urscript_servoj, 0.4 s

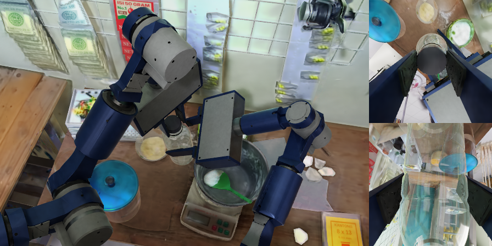R joints -67 127 112 -95 10 110 84, 448 18 283, 8 77 -63, -99 2 -11, 64. L joints -141 -138 114 -72 9 128 -93, 437 21 373, 10 -10 -99, 74 -66 14, 38. Camera 62 -47 1013, 51 6 -86, 11 -99 0
servoj([-1.1665, 2.2143, 1.9506, -1.6655, 0.1792, 1.9171, 1.4596]) # right
rq_move(66) # right
servoj([-2.4610, -2.4072, 1.9915, -1.2544, 0.1626, 2.2343, -1.6308]) # left
rq_move(142) # left

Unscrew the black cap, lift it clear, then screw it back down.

servoj([-1.1771, 2.2207, 1.9456, -1.6790, 0.1754, 1.9119, 1.4612]) # right
rq_move(186) # right
servoj([-2.4410, -2.3545, 2.0649, -1.2632, 0.0709, 2.2158, -1.4568]) # left
rq_move(255) # left
